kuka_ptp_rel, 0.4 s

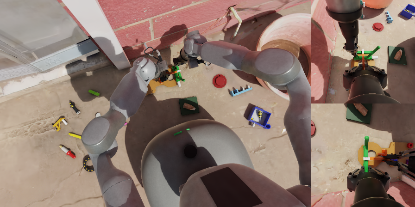R joints 9 76 -95 43 -34 36 -18, 542 -98 57, 1 20 -98, 2 98 20, 12. L joints 5 -75 63 -49 -24 17 43, 503 -43 86, -1 -44 -90, -100 1 0, 8. Camera 312 99 1142, 5 -2 -100, -32 -95 0

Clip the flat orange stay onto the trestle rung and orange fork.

R: GRIP(0.0)
L: PTP_REL {A1 0.19, A2 -0.78, A3 0.04, A4 1.64, A5 0.00, A6 -0.78, A7 0.49}
L: GRIP(0.0)
